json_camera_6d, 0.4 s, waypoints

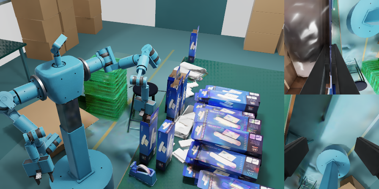R -554 495 1431, 17 89 42, -98 19 -1, 72. L 16 165 1689, -1 83 56, -88 -28 39, 2. Base. Head 41 39. Camera 1454, 0 -83 -56
{"right": {"position": [-0.554, 0.495, 1.431], "rotation": [0.085, 0.410, -0.908, -0.982, 0.188, -0.007], "gripper": 0.072}, "left": {"position": [0.016, 0.165, 1.689], "rotation": [-0.476, 0.493, -0.728, -0.880, -0.276, 0.388], "gripper": 0.002}, "base": [0.000, 0.000, 0.000], "head": [0.722, 0.683]}

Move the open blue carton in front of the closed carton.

{"right": {"position": [-0.554, 0.495, 1.431], "rotation": [0.087, 0.410, -0.908, -0.982, 0.188, -0.009], "gripper": 0.072}, "left": {"position": [0.015, 0.177, 1.694], "rotation": [-0.477, 0.493, -0.728, -0.879, -0.275, 0.390], "gripper": 0.000}, "base": [0.000, 0.000, 0.000], "head": [0.721, 0.683]}
